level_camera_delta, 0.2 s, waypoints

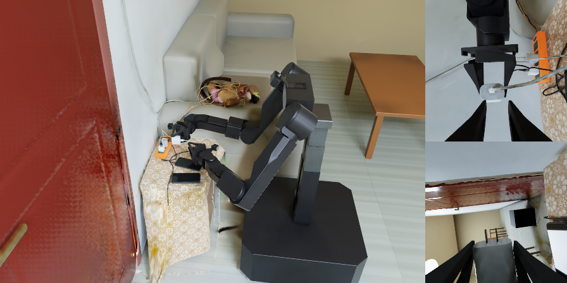R -196 1068 1580, -52 12 -85, 14 99 5, 47. L -112 1079 1537, -62 -6 79, 1 100 8, 26. Camera 1239, 0 56 83, 100 0 0

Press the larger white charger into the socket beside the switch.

R503502502501500500483 L491499505499500501501
